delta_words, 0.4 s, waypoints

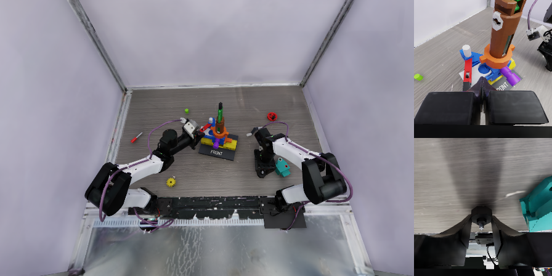R 244 933 324, 0 100 0, 100 0 -4, 39. L -45 797 465, 76 16 63, 64 -1 -77, 0. Camera 956, -3 87 49, 100 3 0

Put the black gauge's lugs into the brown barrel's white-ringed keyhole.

R left 45 up 83 away 6 tipaway 7 ccw 6 tipleft 16 close 39 L left 1 up 59 near 53 tipaway 18 cw 19 tipleft 10 open 43
